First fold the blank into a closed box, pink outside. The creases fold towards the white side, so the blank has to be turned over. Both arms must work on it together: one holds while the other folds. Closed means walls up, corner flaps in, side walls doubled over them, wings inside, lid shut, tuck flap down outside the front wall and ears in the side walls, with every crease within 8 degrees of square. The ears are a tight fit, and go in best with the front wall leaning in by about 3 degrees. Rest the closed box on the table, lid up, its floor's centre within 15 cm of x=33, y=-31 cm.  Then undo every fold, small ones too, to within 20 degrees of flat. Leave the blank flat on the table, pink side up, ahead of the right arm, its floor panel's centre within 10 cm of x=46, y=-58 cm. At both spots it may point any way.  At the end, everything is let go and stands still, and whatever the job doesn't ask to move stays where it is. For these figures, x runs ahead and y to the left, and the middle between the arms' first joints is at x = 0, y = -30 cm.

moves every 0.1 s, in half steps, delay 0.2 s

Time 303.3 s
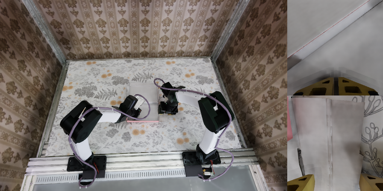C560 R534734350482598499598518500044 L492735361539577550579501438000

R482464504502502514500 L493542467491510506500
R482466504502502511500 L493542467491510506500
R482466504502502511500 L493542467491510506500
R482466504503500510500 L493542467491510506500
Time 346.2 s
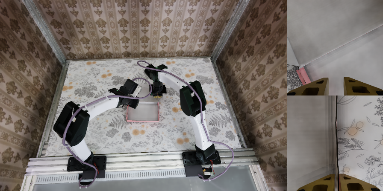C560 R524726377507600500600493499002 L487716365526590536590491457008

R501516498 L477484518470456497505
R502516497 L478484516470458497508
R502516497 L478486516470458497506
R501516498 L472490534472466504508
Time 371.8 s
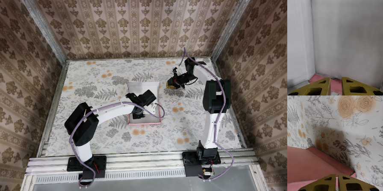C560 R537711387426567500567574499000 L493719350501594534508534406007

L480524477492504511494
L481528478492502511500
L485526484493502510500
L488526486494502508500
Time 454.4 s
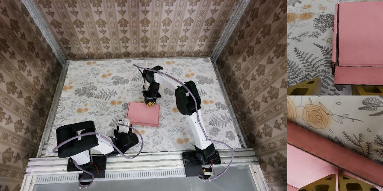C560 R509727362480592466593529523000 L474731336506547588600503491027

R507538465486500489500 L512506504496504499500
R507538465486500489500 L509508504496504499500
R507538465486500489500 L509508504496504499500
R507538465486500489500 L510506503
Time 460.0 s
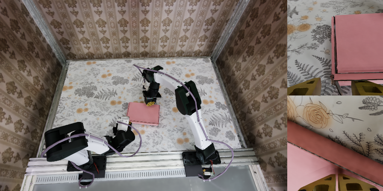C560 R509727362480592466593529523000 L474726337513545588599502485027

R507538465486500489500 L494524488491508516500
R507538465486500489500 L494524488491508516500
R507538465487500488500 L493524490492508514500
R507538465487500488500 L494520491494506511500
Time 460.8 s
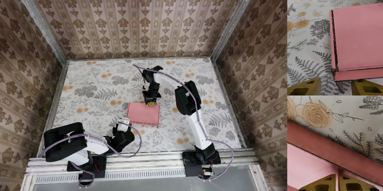C560 R509727361480592466593529523000 L474728336513548586598507481027

R507536468487500490500
R507536468487500490500
R507536468487500490500
R507536468487500490500
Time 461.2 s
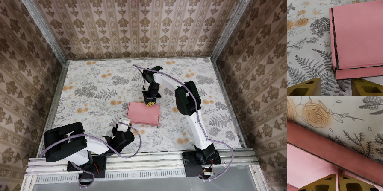C560 R509727361480592466593529523000 L473729335513549586598508480027

R507536468487500490500
R507536468487500490500
R507536468487500490500 L502500501500498500474
R507536468487500490500 L502500501500498500474
R507536468487500490500 L502500501500498500491
R507536468487500490500
R507536468487500490500
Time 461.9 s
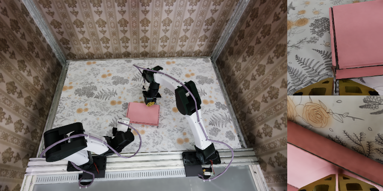C560 R509727361480592466593529523000 L473729335513549586598508480001

R507536468487500490500
R507536468487500490500
R507536468487500490500
R507536468487500490500
R507536468487500490500
R507536468487500490500
R507536468487500490500
R507536468487500490500
R507536468487500490500
R507536468487500490500
R507536468487500490500
R507536468487500490500
R507536468487500490500
R507536468487500490500
R507536468487500490500
R507536468487500490500
R507536468487500490500
R507536468487500490500
R507536468487500490500
R507536468487500490500 L502500501502500501520
R507536468487500490500 L502500501502500501520
R507536468487500490500 L502498501502500501515
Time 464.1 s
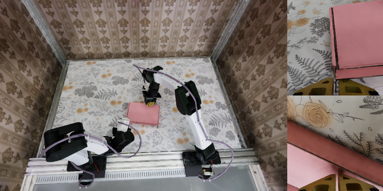C560 R509727361480592466593529523000 L473729335513549586598508481006

R507536468487500490500 L503492502
R507536468487500490500 L503492502
R507536468487500490500 L503492502
R507536468487500490500 L502492504
R507536468487500490500 L502492504
R507536468487500490500 L503492502
R507536468487500490500 L504492501
R507536468487500490500 L503492502
R507536468487500490500 L503494502
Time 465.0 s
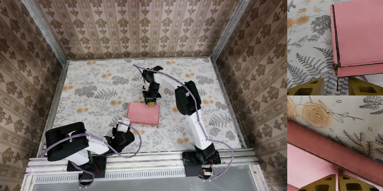C560 R509727361480592466593529523000 L473729335512549586598509481020

R507536468487500490500 L501492488501496496500
R507536468487500490500 L501490476500494493500
R507536468487500490500 L496492469498492493500
R507536468487500490500 L488500476498492496500
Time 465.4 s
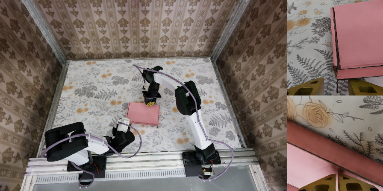C560 R509727361480592466593529523000 L474728335513548587598507481020

R507536468487500490500 L482506481496490499500
R507536468487500490500 L480510480496490502500
R507536468487500490500 L484506478496492499500
R507536468487500490500 L487504478497492498500
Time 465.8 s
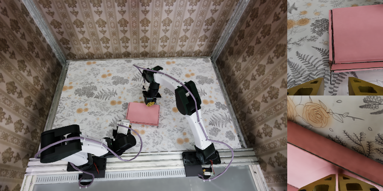C560 R509727361480592466593529523000 L474726331512548587599504484020

R507536468487500490500 L484504478497492498500
R507536468487500490500 L484504481497492500500
R507536468487500490500 L484506488499494502500
R507536468487500490500 L483506492498494503500
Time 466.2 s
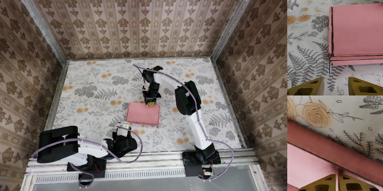C560 R509727361480592466593529523000 L474726328512548587599502485020

R507536468487500490500 L484506495498496503500
R507536468487500490500 L486506495
R507536468487500490500 L491506496
R507536468487500490500 L491508496
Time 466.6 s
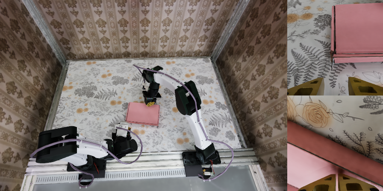C560 R509727361480592466593529523000 L474726328511548587599501487020

R507536468487500490500 L491506496
R507536468487500490500 L492506497
R507536468487500490500 L496504499
R507536468487500490500
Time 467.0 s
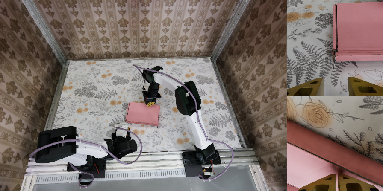C560 R509727361480592466593529523000 L473726328510549587599502488020

R507536468487500490500
R507536468487500490500
R507530475487500490500
R506524479487500490500
R504518485487500490500
R503512490487500490500
R502506494489500492500
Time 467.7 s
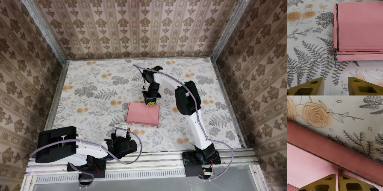C560 R509727361481592465593528523000 L473726328510549587599502488020

R503500500493500492500
R502490501495502494500
R500482503496504495500
R509476484514504498500
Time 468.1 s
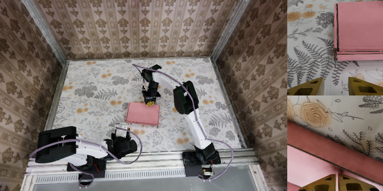C560 R509727361483591461594526522000 L473726328510549587599502488020

R518472466529502502500
R522466454546500505500
R511458468560500510500
R497452490572500517514
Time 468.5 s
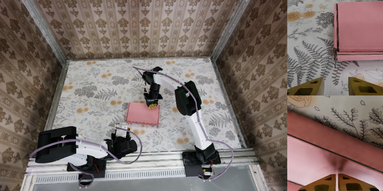C560 R515726352490592462595520523000 L473726328510549587599502488020

R496452502576502520506
R498456503576502520500
R499456502573504520500
R497454500573504520506
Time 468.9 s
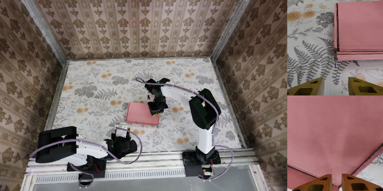C560 R520722341489598487593515533002 L472726328510549587599502488020

R497452500573504520506
R497448500574504521505
R498448499573506523500
R500444497570506523500
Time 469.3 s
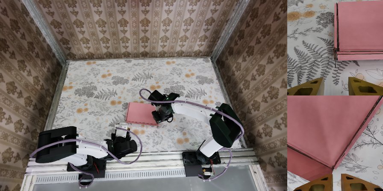C560 R525720332487598513591506541007 L472726328510549587599502488020

R500442497570508523500
R491458506565520524506
R484476515559532525506
R479490522553542525505
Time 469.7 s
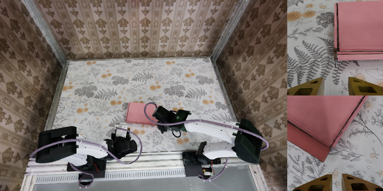C560 R528718324484591538588496547010 L472726328510549587599502488020

R476494522553546530500
R473496519551548531500
R475498516551550531500
R476496515550550533500
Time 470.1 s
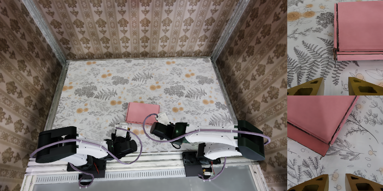C560 R528722322490581557593487535015 L473726328510549587599502488020

R479496512551548536500
R481484516541538536500
R479482514538536536505
R476480512536532535505
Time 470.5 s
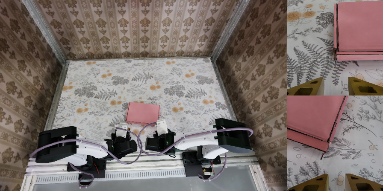C560 R527728320499569572597484517015 L473726328510549587599502488020

R475484506534530531500
R481480506528522526500
R487474510522516524500
R489472512517510520500
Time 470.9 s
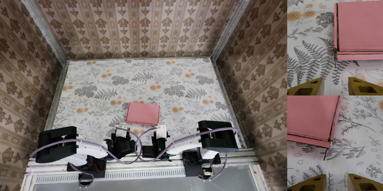C560 R525730320504560580599489504019 L472726328510549587599502488020

R489474512514506515500
R487476510512504514500
R487476510512504511500
R488480509510502510500
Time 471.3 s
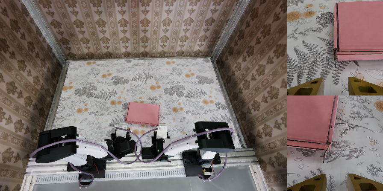C560 R525729321504558582600493500019 L472726328510549587599502488020

R491486506507502508500
R496492502
R497496500
R496498499
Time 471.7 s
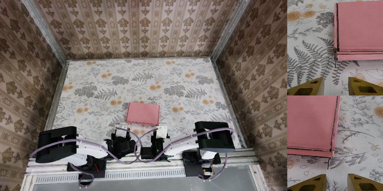C560 R524727322503554584600497498019 L472726328510549587599502488020

hold
hold
hold
hold
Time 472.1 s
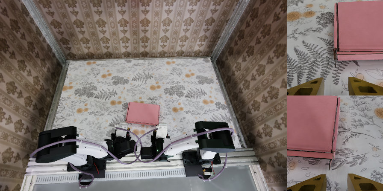C560 R523726322503554584600498498019 L472726328510549587599502488020

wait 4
L498484499493500502500
L497466500486500502500
L500450500478500503500
L506442499473502499500
L506464499468518506500
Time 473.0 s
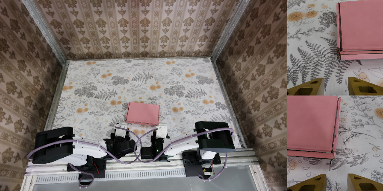C560 R523726322503554584600498498019 L472723328509551586599502488020

L501490496466534515500
L505504496467546517506
L519506494467556517506
L526506492466560515500
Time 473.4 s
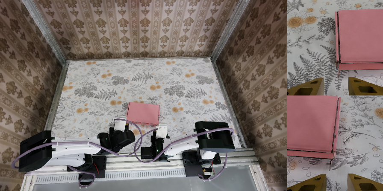C560 R523726322503554584600498498019 L471717330513561578598502482023

L532500491467564510500
R496508502502502497500 L540492490468566506500
R490514503506506495500 L548480493472566501500
R493518510508506493500 L550474493473568499500
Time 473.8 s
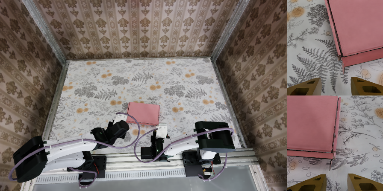C560 R523726322502554584600498498019 L470721332521575563592507461026

R502522517506506492500 L549476492471566498500
R512516524506504495500 L543482490470566500500
R509516527507502498500 L542484487470566500500
R510520533505502496500 L540482487470566500500
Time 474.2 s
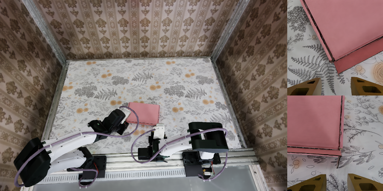C560 R521728322504554584600497497019 L473720334531582549581504442026

R515522534505500494500 L541480486470566497500
R513520525505500494500 L538478486470564497500
R512516517505498494500 L535478484468564496500
R510512510505498494500 L530478483468562496500
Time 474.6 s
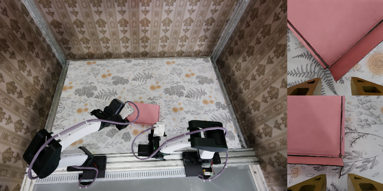C560 R521730326505554584600499495019 L476720336536590526561498421026

R513512510506500492500 L527478481468562496500
R514510511506500492500 L526478479467560497500
R516510509506500492500 L524478478465558496500
R516510509503502492500 L520478477464556498500
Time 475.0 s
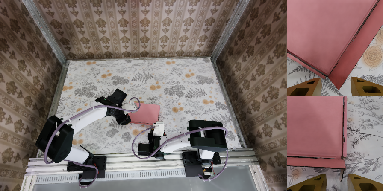C560 R520730326504553585600499496019 L479719338536593505539489408026

R510506507 L517478475461556498500
R504502505 L513476472460554500505
L512476471458554499505
L509476469457552500500
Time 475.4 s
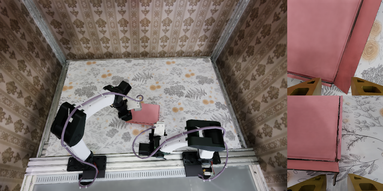C560 R522731327506552585600495496019 L481719341530594485515480403028

L507474468457550500500
L503474462463534499500
L500474457468520496500
L498474453474508495500
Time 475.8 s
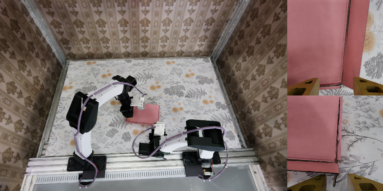C560 R522731327506551586600495496019 L483719344521593469492470405030

L503474460476504495500
L507476468479500494500
L509476469480498493500
L508480473482498494500
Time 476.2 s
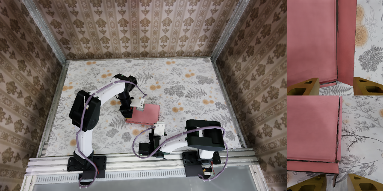C560 R522731327506551586600495496019 L482718341519592465488466407030

L505486476485498496500
L503490482490498497500
L501496488493498500500
L501498496
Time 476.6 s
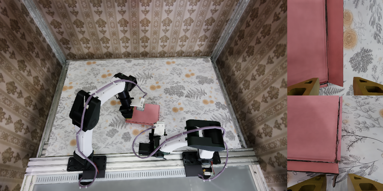C560 R522731327506551586600495496019 L483716339521589460488462408030

hold
hold
hold
hold
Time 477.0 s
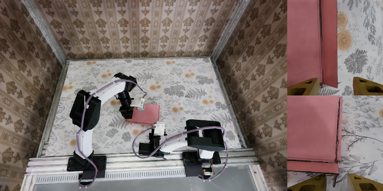C560 R522731327506551586600495496019 L483715338521588457488459410030

R498500499500500500480
R498500499500500500480
R500500500500500500494
hold
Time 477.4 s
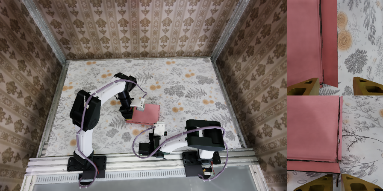C560 R522731327506551586600495496000 L483715338521588457488459410030

hold
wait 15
R500500500500500500520
R498500499500500500520
R500500500500500500514
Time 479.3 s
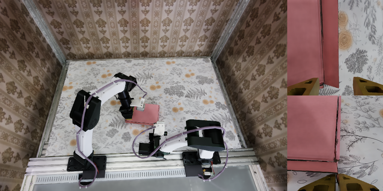C560 R522731327506551586600495496005 L483715338521588458488459409030

hold
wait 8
R498496486500502503500
R497492478501504506500
R496490472501506506500
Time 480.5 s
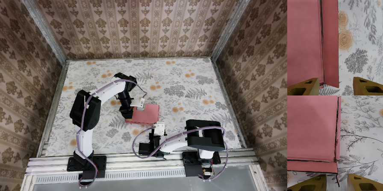C560 R522731327506551586600495495019 L483715338521588458488459409030

R498494476501504506500
R504494478500506503500
R507496480500506503500
R504494478
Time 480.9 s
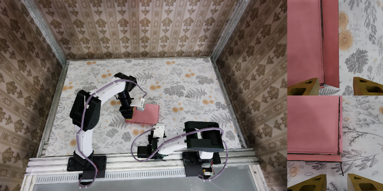C560 R521730324507551586600498493019 L483716338521588458488459409030

R502494477500504503500
R504494478499506502500
R504496481
R505498486
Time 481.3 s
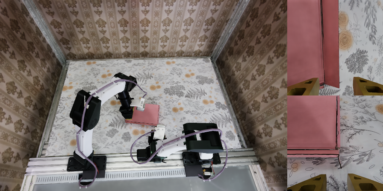C560 R520729321507550586600500492019 L483716338521588458488459409030

R508502489
R507502490
R504502491
R504502491
